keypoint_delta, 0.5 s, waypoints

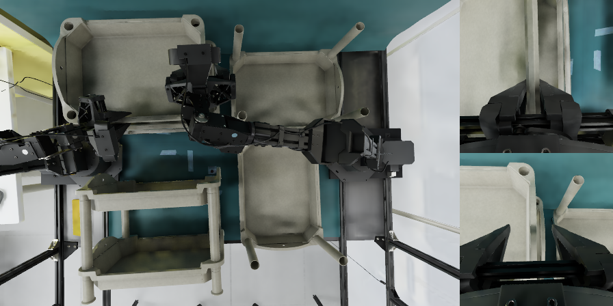R -53 554 218, -4 64 77, 100 0 6, 59. L -261 633 116, 50 77 41, 3 46 -89, 14. Camera 857, 3 100 3, 100 -3 0

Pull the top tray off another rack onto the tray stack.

R501528539511500501482502500 L500500500499494512500506488
